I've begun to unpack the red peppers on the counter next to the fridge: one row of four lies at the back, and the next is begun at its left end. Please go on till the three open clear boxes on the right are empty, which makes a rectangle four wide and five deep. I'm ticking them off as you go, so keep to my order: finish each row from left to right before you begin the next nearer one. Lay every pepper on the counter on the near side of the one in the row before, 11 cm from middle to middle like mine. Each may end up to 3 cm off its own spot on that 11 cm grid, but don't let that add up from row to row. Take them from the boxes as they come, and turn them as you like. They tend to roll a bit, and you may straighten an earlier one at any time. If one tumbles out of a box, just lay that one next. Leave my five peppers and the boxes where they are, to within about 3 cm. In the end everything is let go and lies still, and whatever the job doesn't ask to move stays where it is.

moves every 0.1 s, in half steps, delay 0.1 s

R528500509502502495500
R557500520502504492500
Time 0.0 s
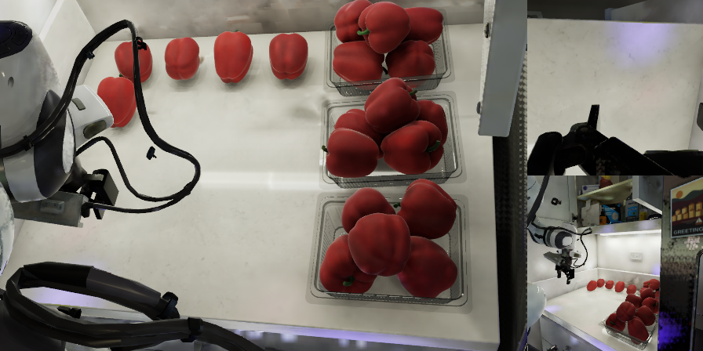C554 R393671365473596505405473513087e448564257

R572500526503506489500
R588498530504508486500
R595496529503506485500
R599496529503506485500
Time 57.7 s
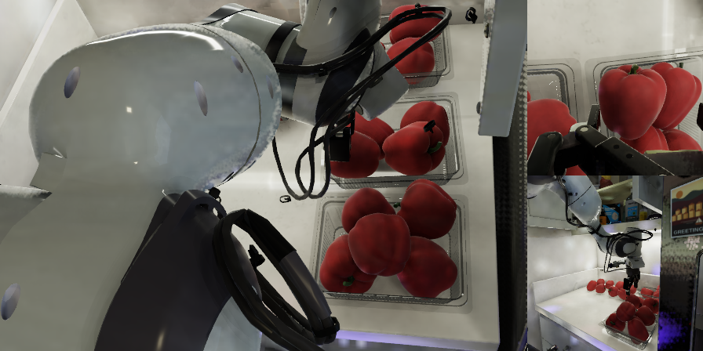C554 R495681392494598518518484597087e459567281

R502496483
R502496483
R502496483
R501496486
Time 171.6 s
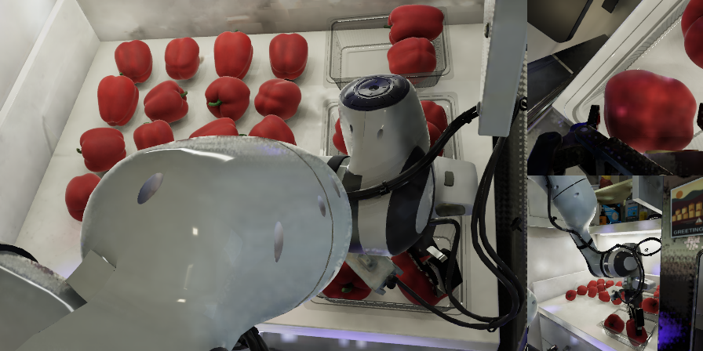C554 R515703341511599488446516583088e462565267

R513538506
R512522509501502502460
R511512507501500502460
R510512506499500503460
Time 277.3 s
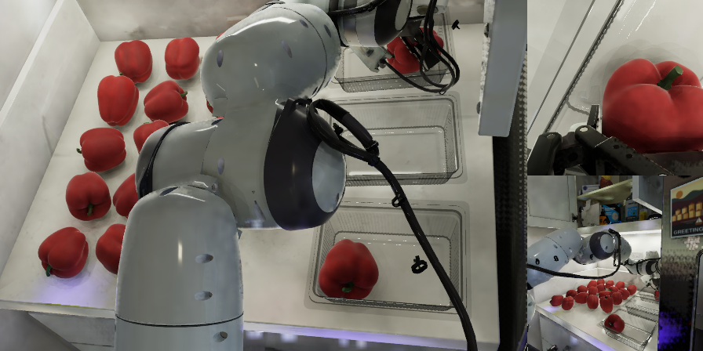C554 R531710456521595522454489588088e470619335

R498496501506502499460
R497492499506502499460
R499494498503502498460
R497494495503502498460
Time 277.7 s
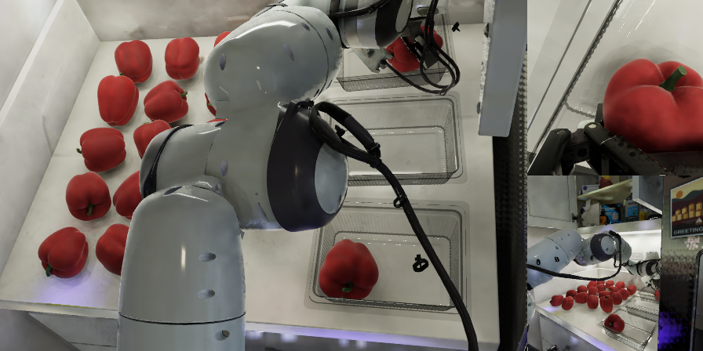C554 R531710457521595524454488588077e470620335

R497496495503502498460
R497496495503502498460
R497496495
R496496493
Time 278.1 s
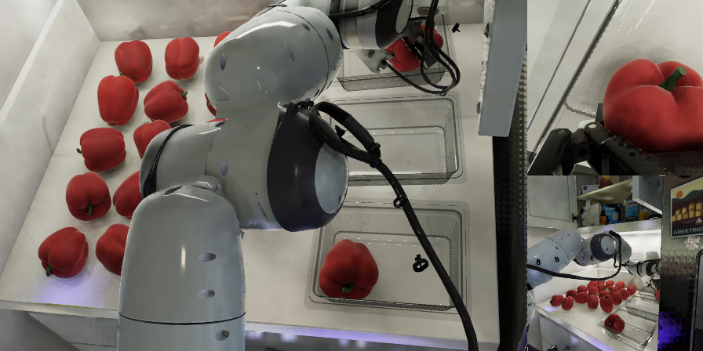C554 R531710457522594525454487588077e470619335

R495494491
R495494491
R488474484
R485454478
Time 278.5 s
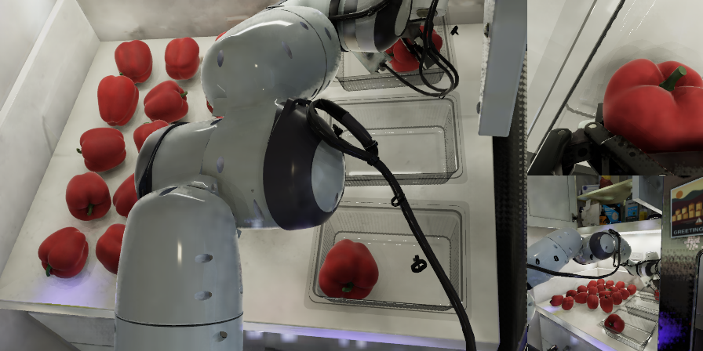C554 R530709456521594525455487588077e469616334

R478422464
R473396453
R481416458
R491446464
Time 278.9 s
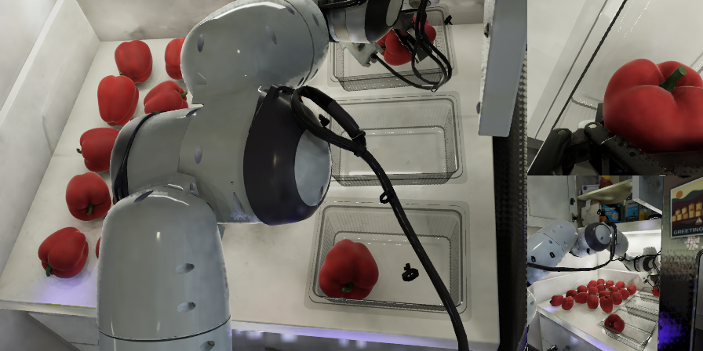C554 R526697453520594527455485588077e466608331

R501480474
R511502482494502497490
R515508489495502496490
R514504497497502495490
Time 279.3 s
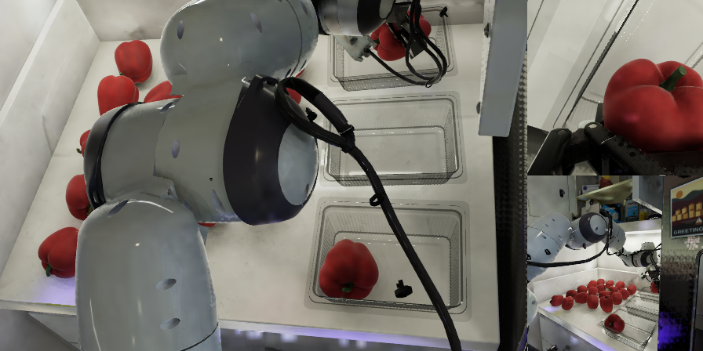C554 R524695450520595526455485588077e465602328

R513500502
R509498504
R506498506
R504500507
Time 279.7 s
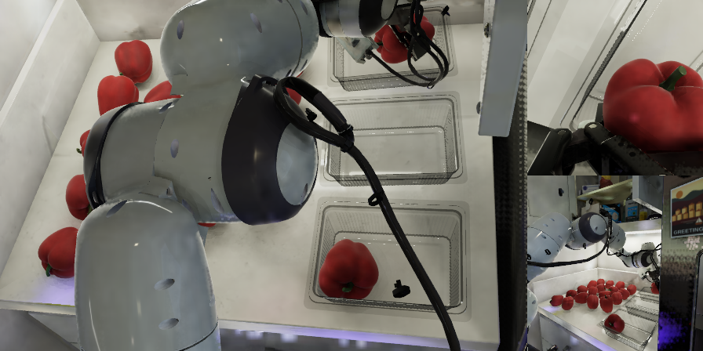C554 R526695449522594525456487589077e465602328

R502500508
R502500508
R502500508
R503502505
R502504503
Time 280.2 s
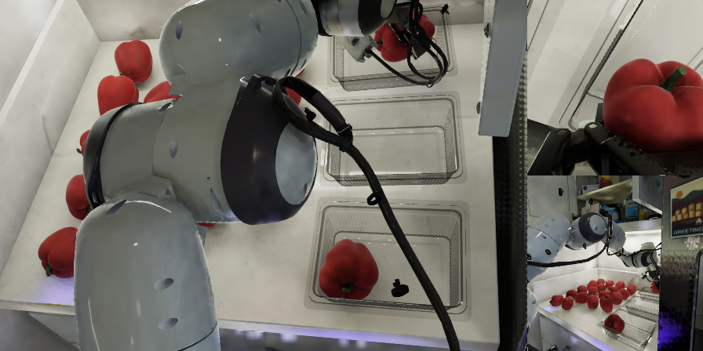C554 R526694450522594525456487589077e464602328

R501504502
hold
hold
hold
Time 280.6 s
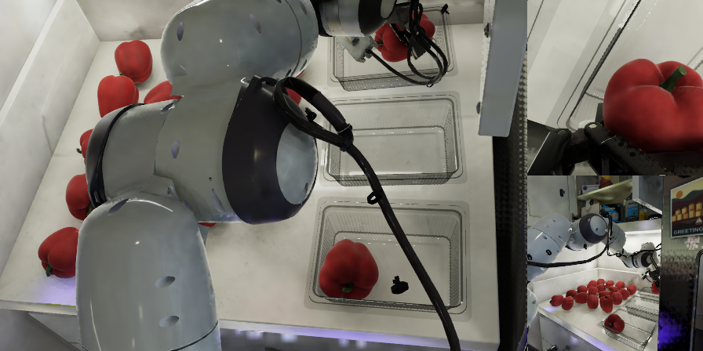C554 R526695450522594525455487589077e464603329

hold
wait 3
R481480471
R462460446
R447456422
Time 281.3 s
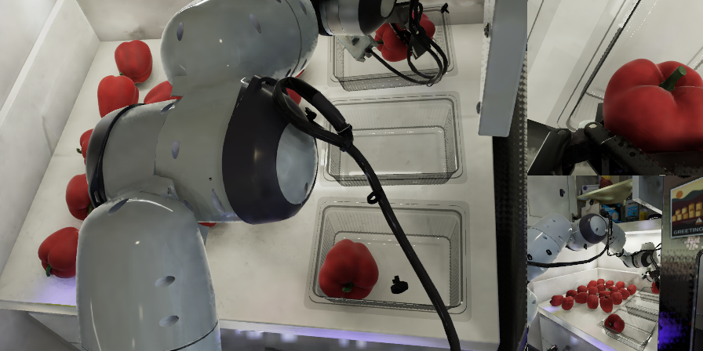C554 R526694449522594524456487589077e463601327

R433456402
R427464392
R439476404
R438482399
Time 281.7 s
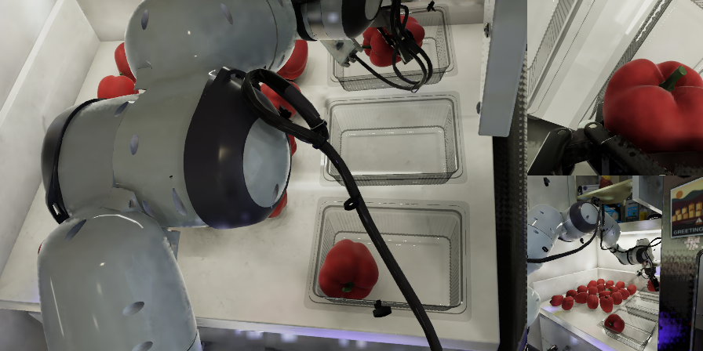C554 R519689440523594524456488589077e459591321

R437484398
R434484392
R441484407
R438482407
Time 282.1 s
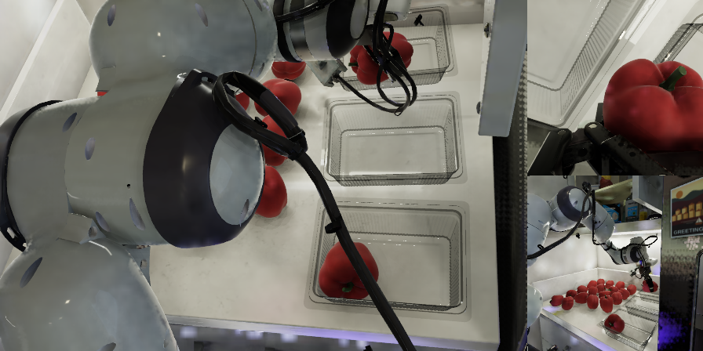C554 R512687429523595523456489589077e456583312

R437482405
R433480398
R439484413505498502490
R435482410505498502490
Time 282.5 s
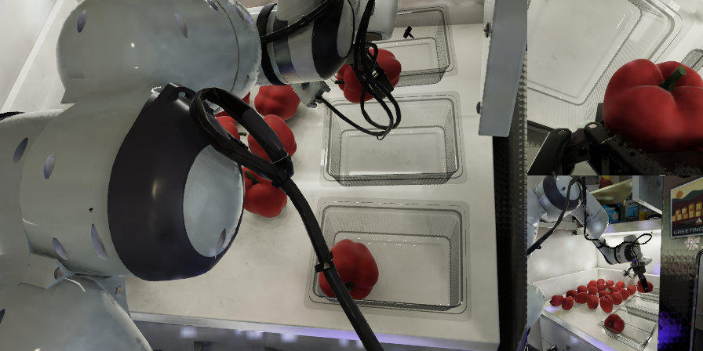C554 R506685419524594522457490590077e454576303

R432482408506496503490
R428482401506496503490
R436484415507496505490
R432484412506494506490
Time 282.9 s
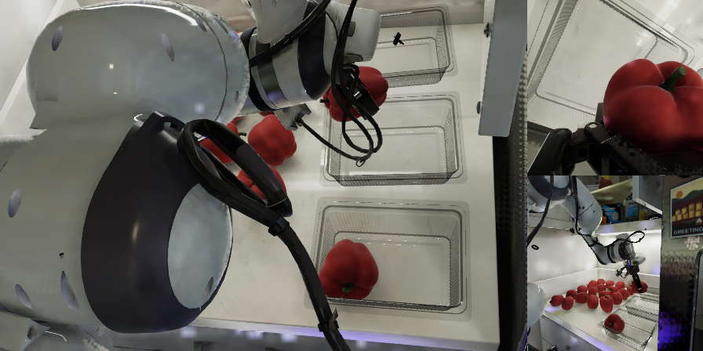C554 R500683408526594522457491590077e454570293

R429484411504492507490
R425484404502490508490
R432486417502490508490
R428486414500488509490
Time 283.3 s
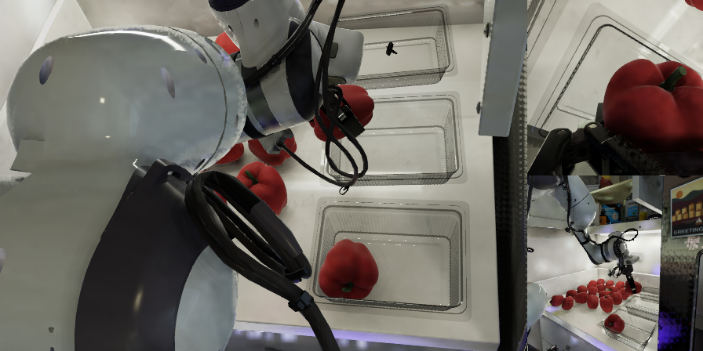C554 R494681398524594523455490589077e456567282

R424486410496486509490
R415486403494484510490
R424488419496486509490
R418490420496484509490
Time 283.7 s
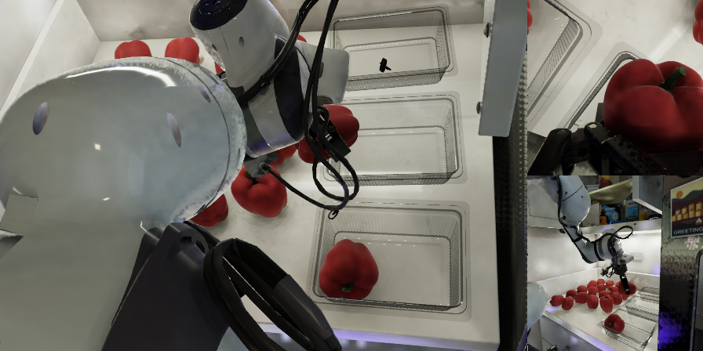C554 R487680388521596520452492587077e459565271

R415492419496482509490
R408496414495480507490
R420496428497482506490
R417498430495482507490
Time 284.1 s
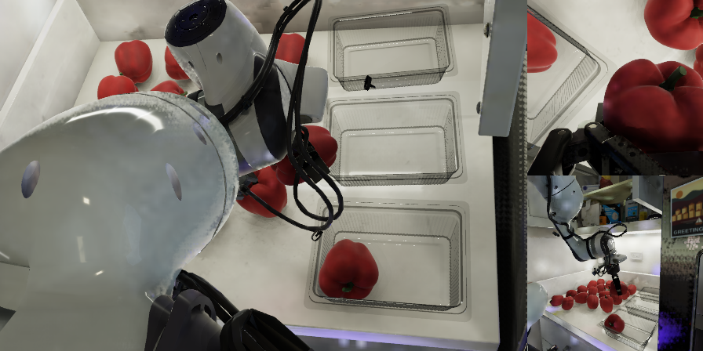C554 R477680379517597518447494585077e460564262

R411504433495482507490
R401508430493480508490
R414508441495484507490
R408512447495484507490
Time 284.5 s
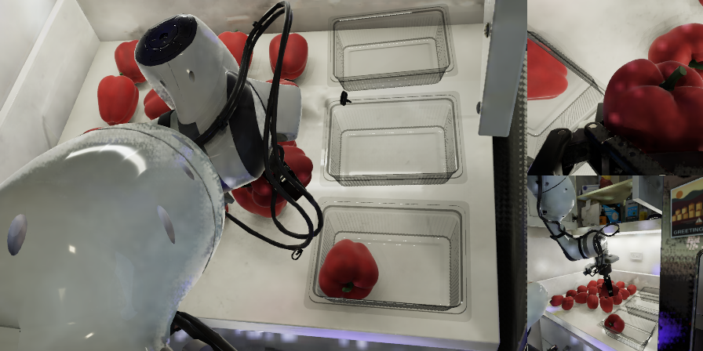C554 R468681372514598515441496581077e462564257

R403518451494484510490
R391524454494484510490
R408522460494486510490
R407526465494486510490
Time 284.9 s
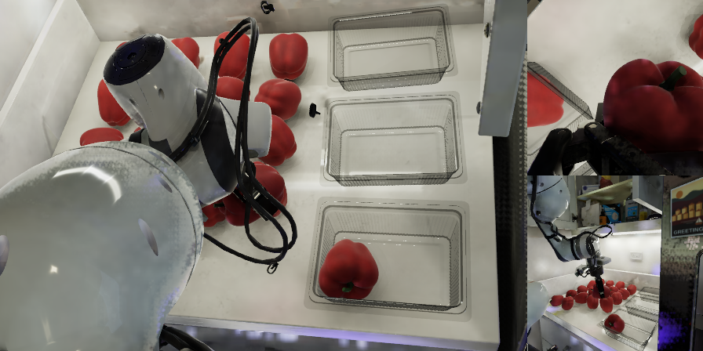C554 R456684368511599513436497577077e462564255

R407532470494486510490
R397540473492484509490
R412538479493486508490
R415548484493484508490
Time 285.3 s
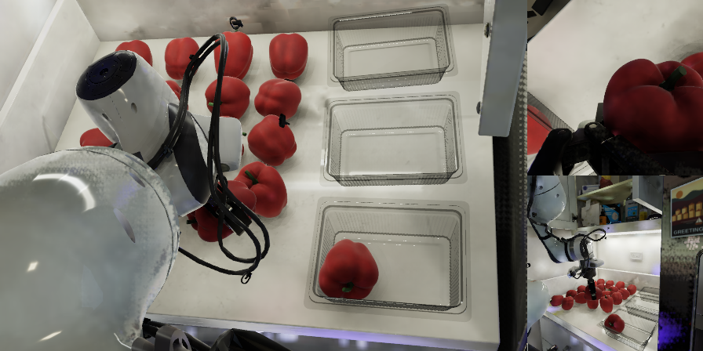C554 R445687365508599509433498574077e460564257

R417558487493484508490
R411566489493482508490
R426558491493484508490
R436562493495484507490
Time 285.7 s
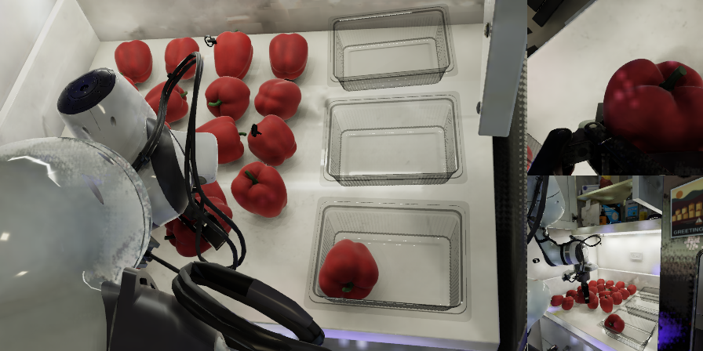C554 R435695363506600505429500570077e457564263

R450562496495484507490
R456558500496484509490
R461552499498486508490
R469546502498488505490
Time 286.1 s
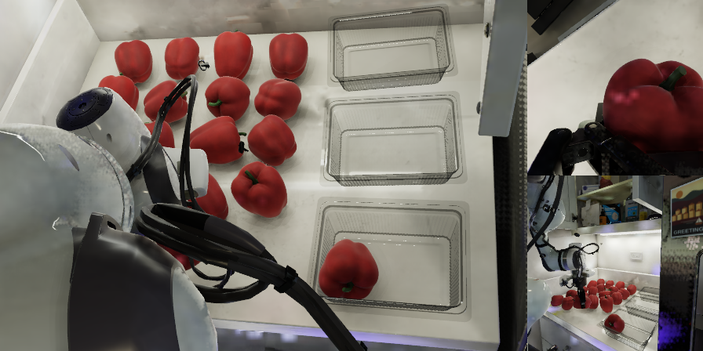C554 R430702362503600502426501567077e453564270

R474538503500490504490
R479532503500492504490
R480528505501492506490
R481524504503492505490
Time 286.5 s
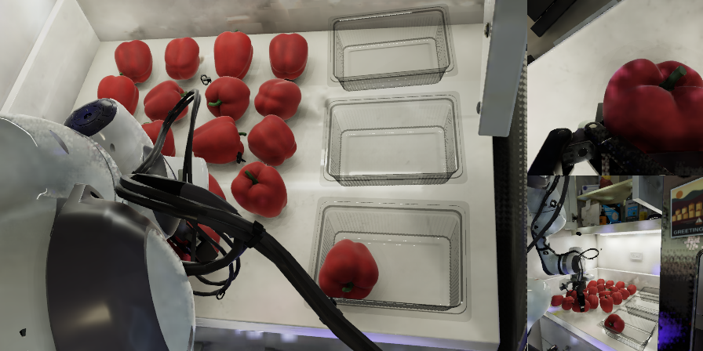C554 R429707362503600501425502566077e450565275

R483522503503492505490
R482522501503494505490
R482524501503494505490
R484518500503494505514
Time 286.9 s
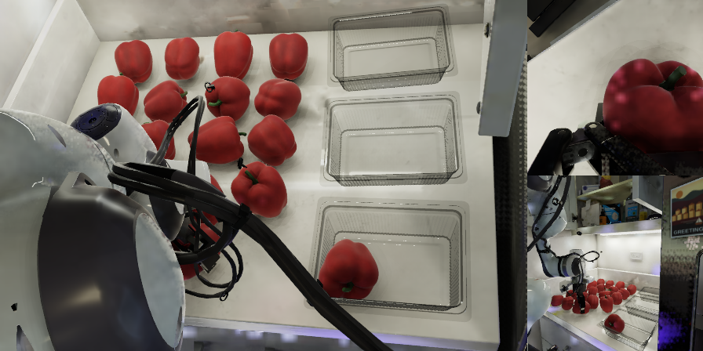C554 R429709362503600501425501566077e449565277

R483514498502494503511
R483508498502494503511
R484506500503494505505
R484504500503494505500
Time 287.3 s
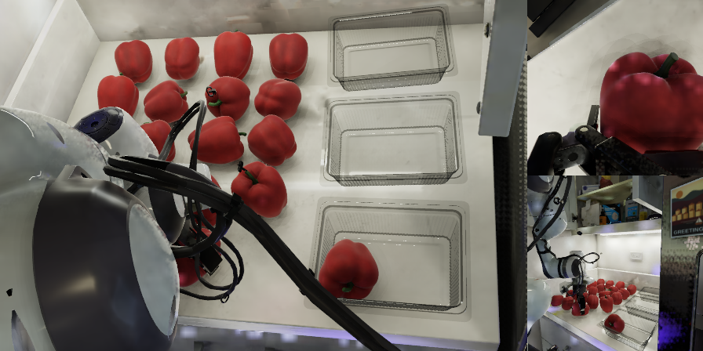C554 R428711362503600501424502566087e448566278

R484504500503494505500
R486506496502496503500
R491506496
R496504493
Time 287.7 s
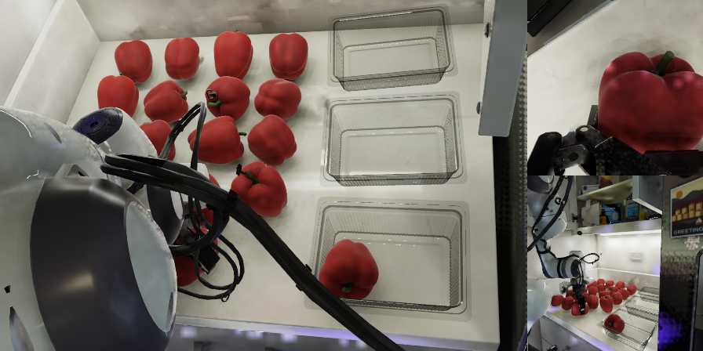C554 R427711363501600502423500564087e448566279

R499502494
R502500495
hold
hold
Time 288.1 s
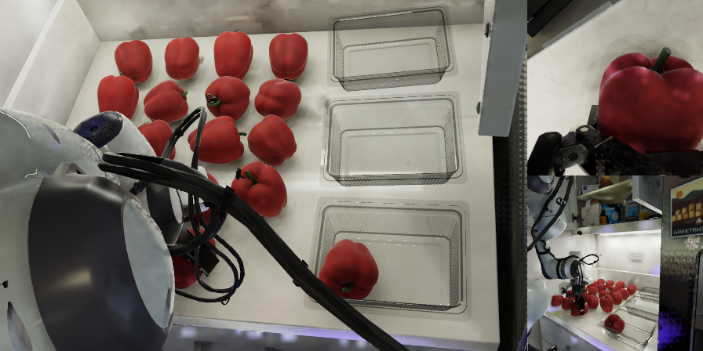C554 R426712362501600502423499564087e447566279

hold
hold
hold
hold
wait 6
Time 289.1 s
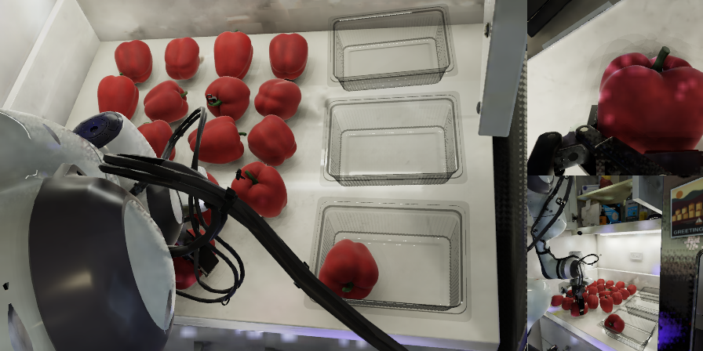C554 R426711362501600502423499564087e448566278

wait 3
R502480503
R502460503
R508424502
R517396502
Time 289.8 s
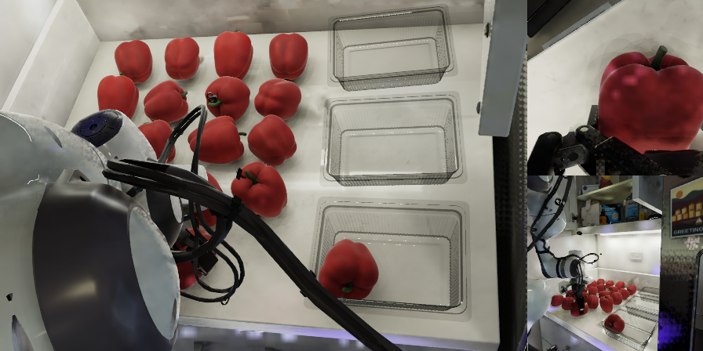C554 R426708362500600502423498564087e450565275

R550380504504500502500
R583378504508500507500
R602402502510498510500
R608430496510496510500
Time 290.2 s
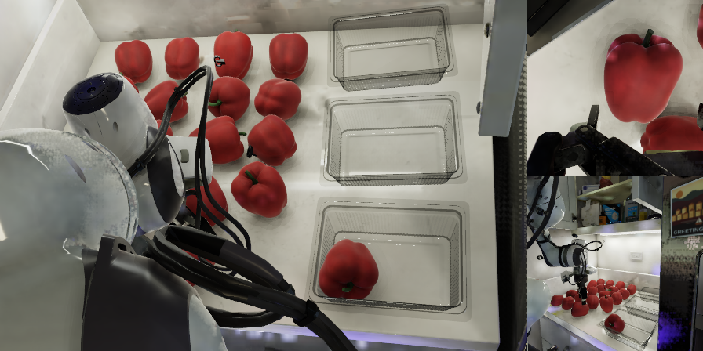C554 R434692364496600506424493565087e458564263

R603452492508496509500
R572474489505496504500
R568478491505494504500
R572478494505494504500
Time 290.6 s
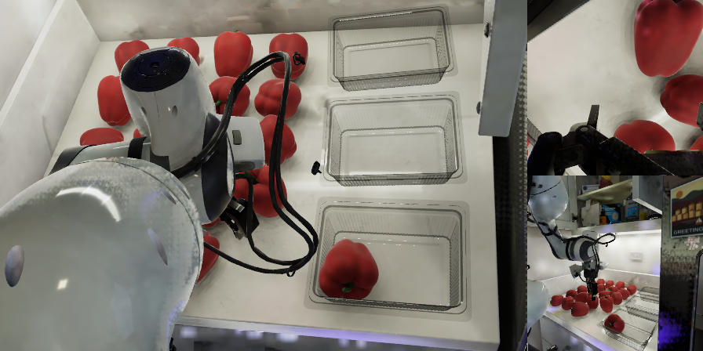C554 R447685363490599510425485564087e464565252

R588476496506494506500
R573480495503496505500
R577482491504496507500
R578484488504496507500
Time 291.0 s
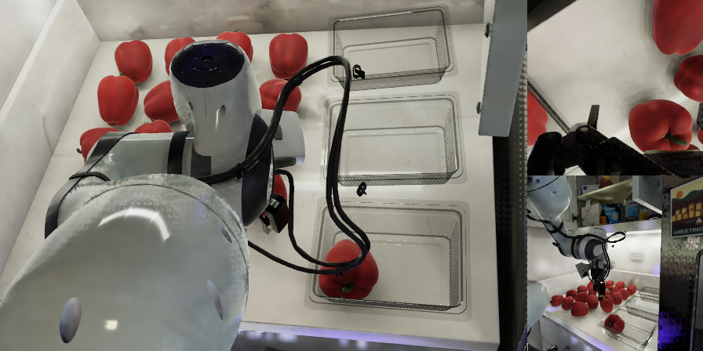C554 R458682363486598514425480563087e467566247

R589484486505496509500
R569488488504496507500
R571492483505496509500
R572496477505496509500
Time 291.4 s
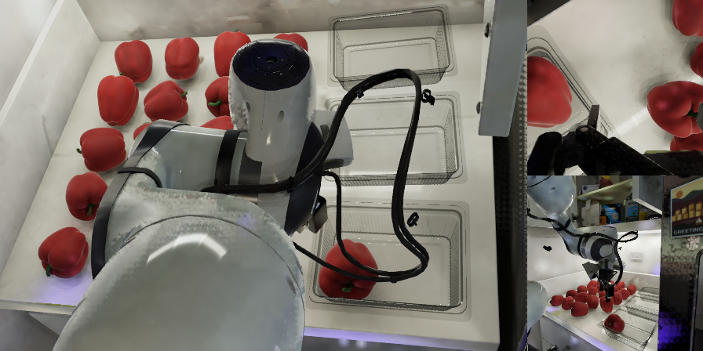C554 R470681361482597517425475561087e470568243

R583500472506498510500
R567500476503498510500
R563508469502498508500
R562514463502498508500
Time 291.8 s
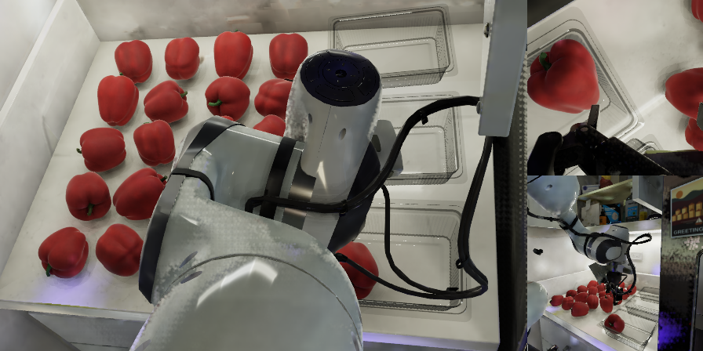C554 R481682357477595520426470560087e472569239

R566520458503498505500
R557518463503498505500
R549518465
R541516470
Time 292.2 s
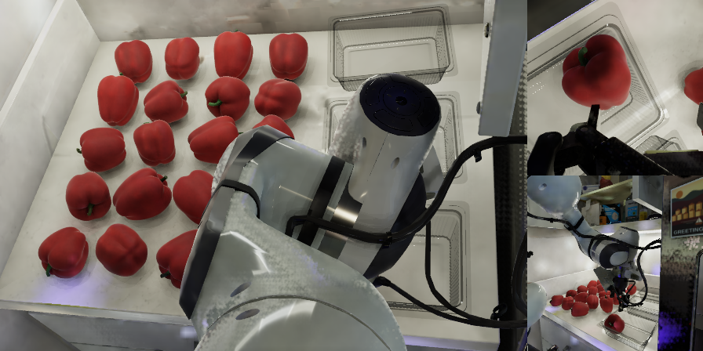C554 R489684352474594522427466559087e473571236

R534516471
R532514475
R531514478
R529512481
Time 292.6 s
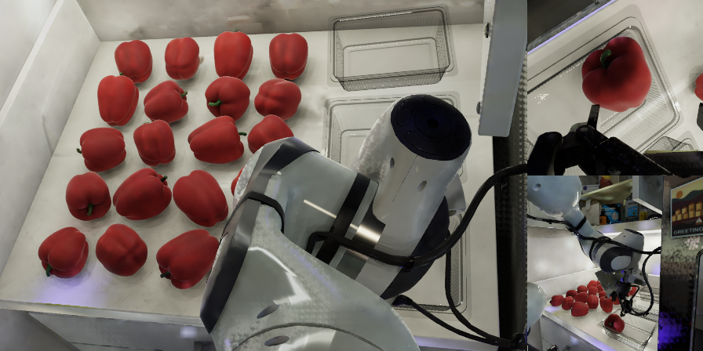C554 R492687348473594522427465559087e473571234

R529510481
R530510483
R530510483
R528510484
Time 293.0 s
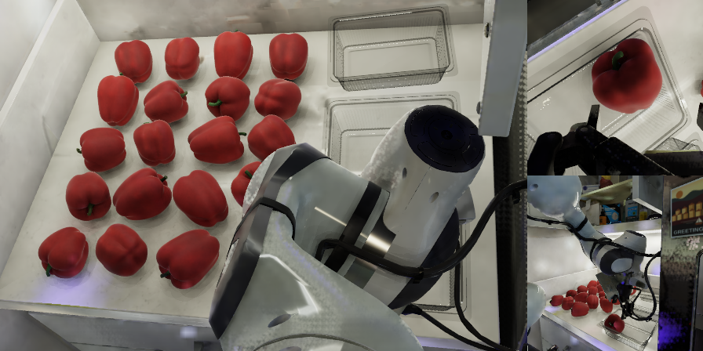C554 R494688346472593522427464559087e473571233

R524508486497498495500
R522506490497498495500
R519504494497498495500
R519504494497498495500
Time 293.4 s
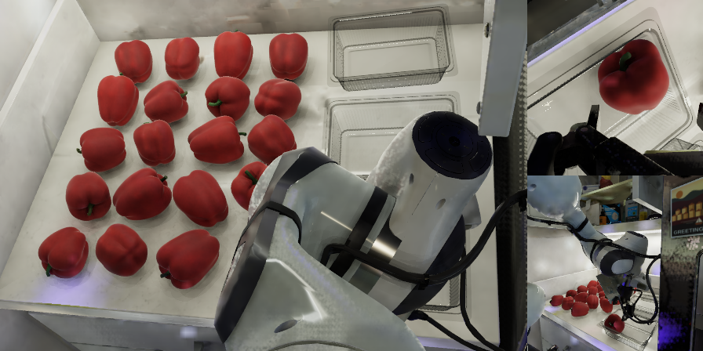C554 R494688345472593522427464559087e473572233

R519504494497498495500
R519504494497498495500
R516502496
R513500499
R510498501
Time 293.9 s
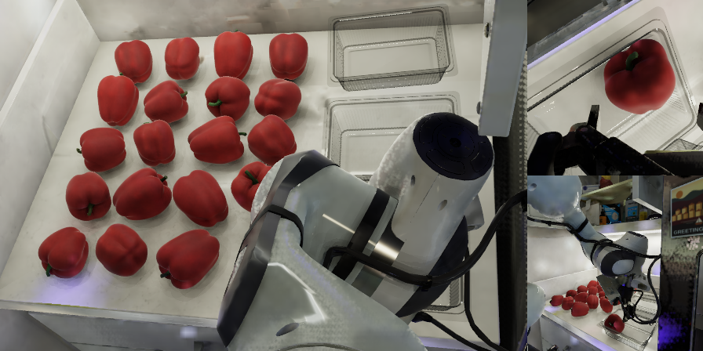C554 R496689345473594521426466558087e473572233

R508498502
R505500502
hold
hold
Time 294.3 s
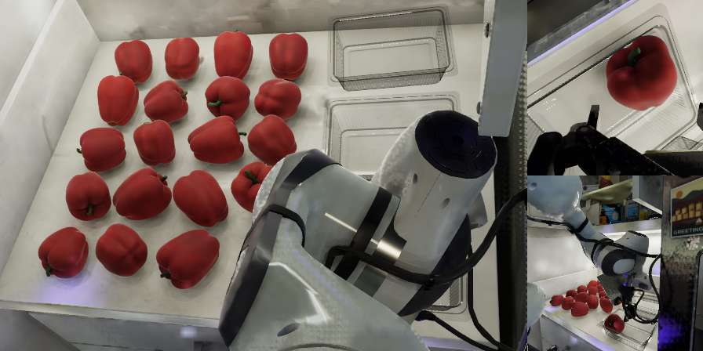C554 R497688345474594522426466558087e473572233

hold
hold
hold
hold
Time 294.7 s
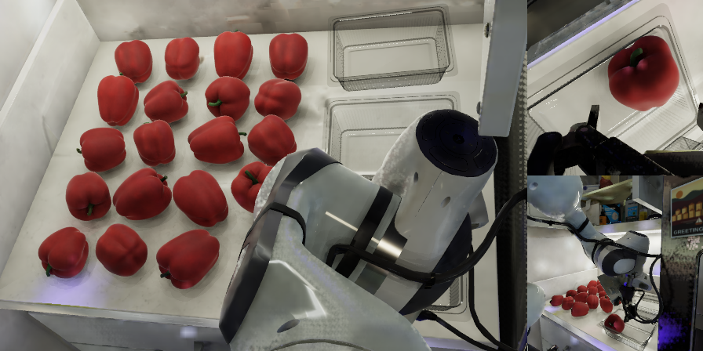C554 R497689344474594521426467559087e473571234

hold
R497498502
R497498502
R492518509502502503500
R486538515502502508500
R480558521502502508500
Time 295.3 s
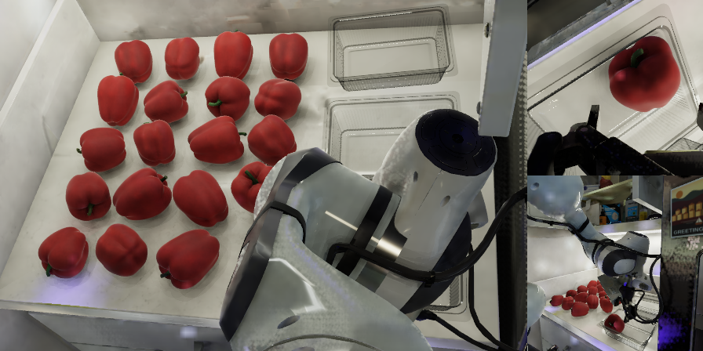C554 R496690345473594520426466559087e474571236

R478574526
R479578523
R481578520
R487568514
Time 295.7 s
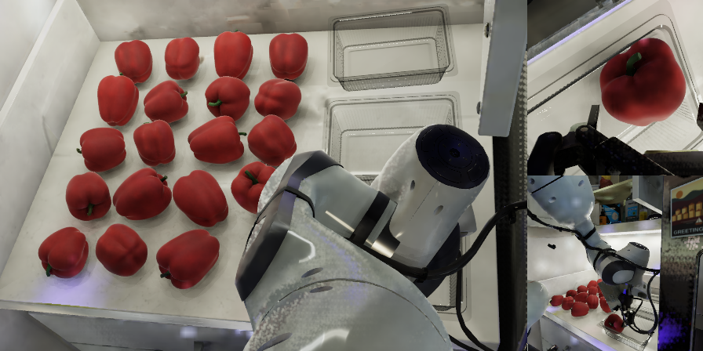C554 R492699348470593520428464559087e477570245

R492556509
R496542505
R498532504
R500518500505502497460
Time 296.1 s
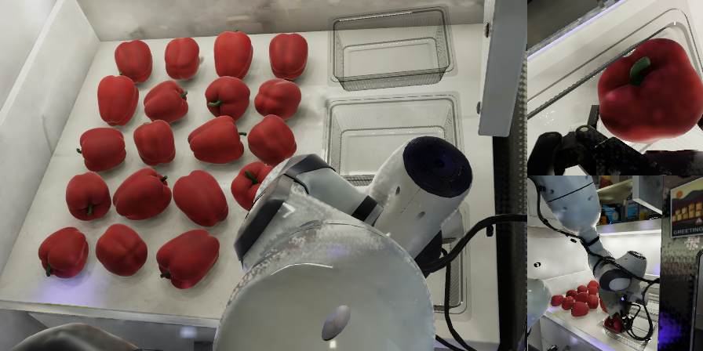C554 R491706350470594519427465559087e478569253

R501506497505502497460
R500502496506504499460
R500502496504502500460
R497504495504502500460
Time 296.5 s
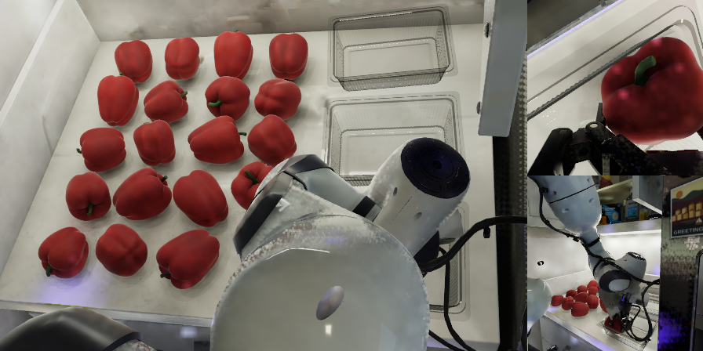C554 R491706350471594520427465559076e477568254

R497504495504502500460
R497504495504502500460
R497504495
R497504495
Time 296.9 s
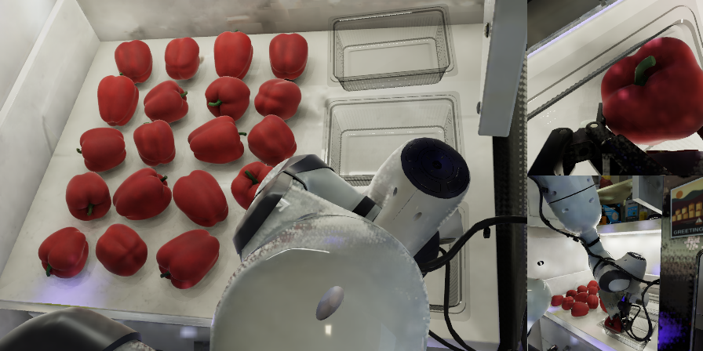C554 R491706350471594520427465559076e477568254

R497504495
R497504495
R499482489
R500462484
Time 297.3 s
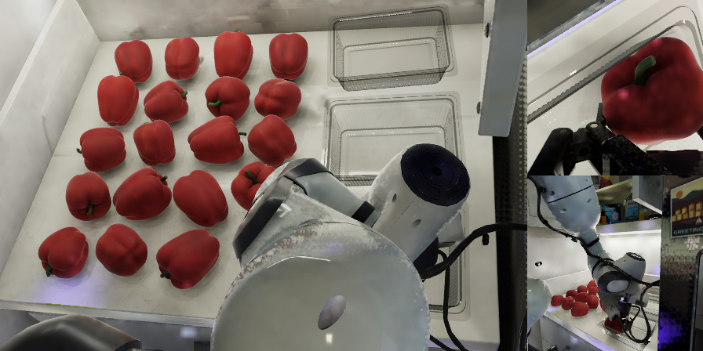C554 R492706349472593522427464559076e477568252

R499422482
R494386485
R492400493
R495426498
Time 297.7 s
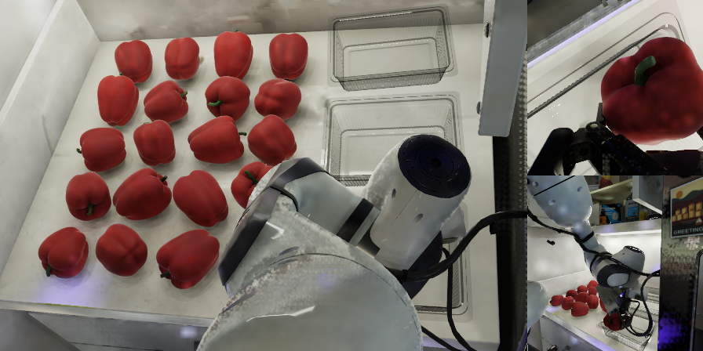C554 R492696347472594521426465558076e474569244

R497458499
R496478498
R495488496
R495490496494502501490
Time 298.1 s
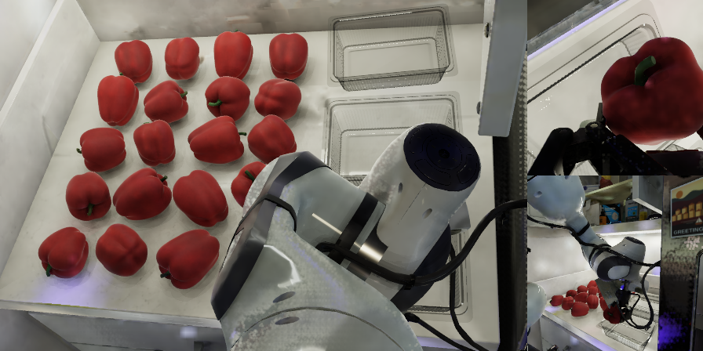C554 R491692347471593523427463558076e473570237

R497490499
R501490502
R504492502
R502494503
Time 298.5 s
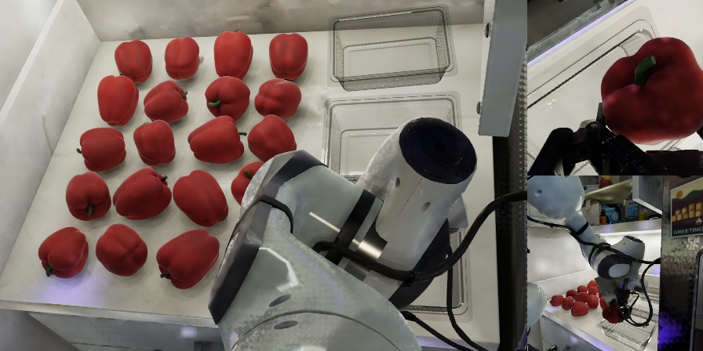C554 R491691347471593522428464559076e473570237

hold
hold
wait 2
R472476507
R445448513
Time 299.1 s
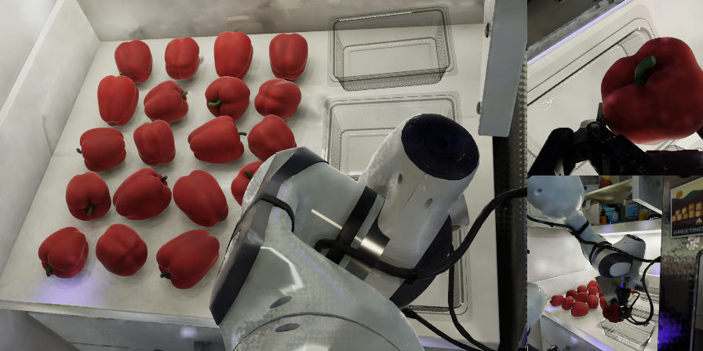C554 R491690347471593521428464559075e473571236

R424444520502492496490
R415450521505482493490
R429468513507480492490
R426494515507472492490
